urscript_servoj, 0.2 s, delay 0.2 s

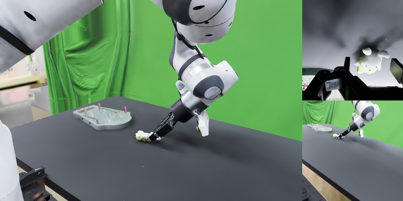R joints -34 58 40 -99 6 122 -126, 557 153 28, -35 61 -71, -87 -49 0, 64. Camera -62 -397 418, 70 64 -30, 67 -74 0
servoj([-0.5887, 1.0040, 0.6950, -1.7235, 0.1073, 2.1335, -2.1926])
rq_move(58)

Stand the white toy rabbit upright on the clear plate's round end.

servoj([-0.5819, 1.0017, 0.6880, -1.7502, 0.0996, 2.1811, -2.1876])
